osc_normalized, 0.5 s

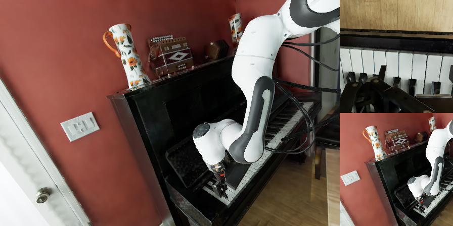R 425 197 38, -6 -23 -97, 15 96 -24, 89. Camera 159 628 601, 74 -61 -29, -67 -69 -28

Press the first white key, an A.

[0.003, 0.000, 0.003, 0.000, 0.000, 0.000, -1.00]
